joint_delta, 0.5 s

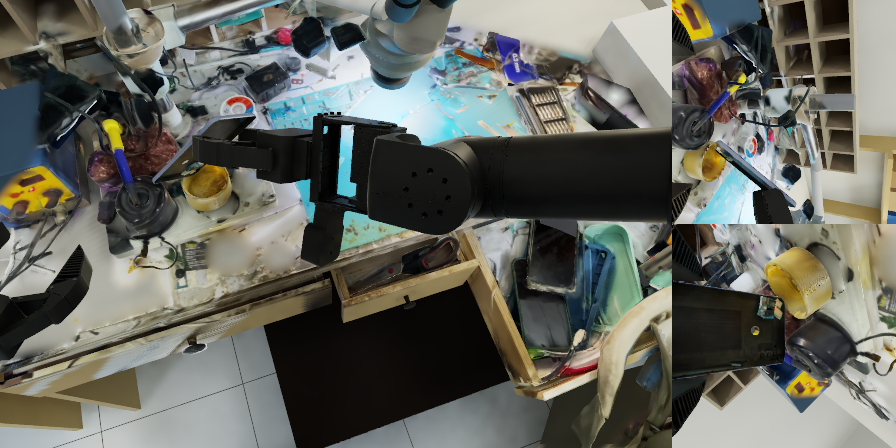R joints -105 -21 121 -99 38 12 0, 508 180 176, 37 86 -35, -58 51 64, 77. L joints 25 9 50 -160 29 61 -35, 365 342 200, 93 -24 -27, -25 -97 0, 94. Camera 153 14 703, 42 1 -91, 3 -100 0

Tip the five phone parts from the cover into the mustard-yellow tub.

R544499533596608495298494
